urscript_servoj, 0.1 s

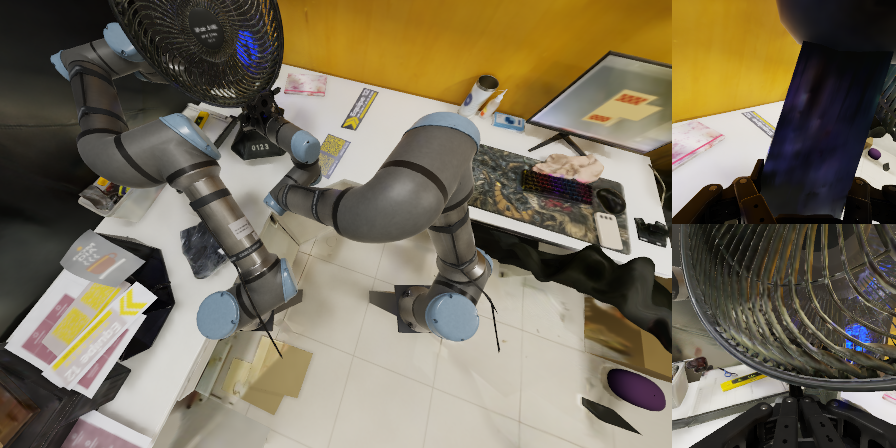R joints -35 -131 -89 31 83 1, 628 302 288, 66 73 -18, 74 -67 0, 1. L joints -58 -148 -32 -144 26 128, 809 357 257, 17 -95 -26, -92 -25 30, 68. Camera 73 0 762, 31 0 -95, 1 -100 0
servoj([-0.6126, -2.2950, -1.5607, 0.5346, 1.4501, 0.0127]) # right
rq_move(252) # right
servoj([-1.0197, -2.5859, -0.5511, -2.5079, 0.4472, 2.2284]) # left
rq_move(56) # left

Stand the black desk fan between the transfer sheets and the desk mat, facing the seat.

servoj([-0.6171, -2.2882, -1.5776, 0.5452, 1.4543, 0.0120]) # right
rq_move(255) # right
servoj([-1.0254, -2.5702, -0.5850, -2.4826, 0.4434, 2.2203]) # left
rq_move(174) # left
